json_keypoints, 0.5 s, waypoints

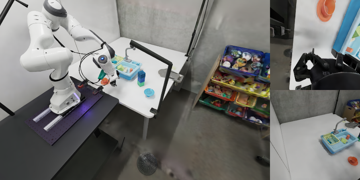R 377 -151 98, 38 4 -93, 90 20 38, 76. Camera -265 -733 848, 60 36 -71, 51 -86 -1
{"arm": {"points": [331.4, -156.3, 209.2, 333.3, -160.9, 80.1, 419.9, -141.7, 116.1]}}

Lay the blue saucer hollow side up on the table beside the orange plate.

{"arm": {"points": [287.0, -369.6, 193.9, 341.8, -369.8, 76.8, 407.3, -363.2, 147.0]}}
